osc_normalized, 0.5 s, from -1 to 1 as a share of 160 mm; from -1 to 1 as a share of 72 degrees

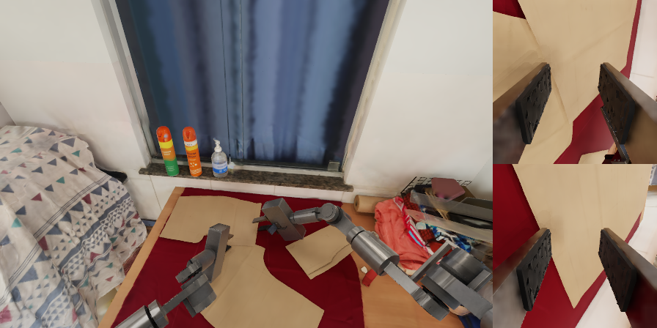R 664 -47 50, 35 68 -64, 29 57 77, 36. L 586 71 47, 72 -26 -64, 61 -20 77, 36. Base. Camera 55 -2 829, 79 0 -61, 0 -100 -1

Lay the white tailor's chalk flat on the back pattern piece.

[-0.122, -0.245, 0.277, -0.006, 0.005, -0.003, 0.26, -0.228, 0.093, 0.307, 0.004, -0.001, -0.001, -0.63, 0.000, 0.000, 0.001]
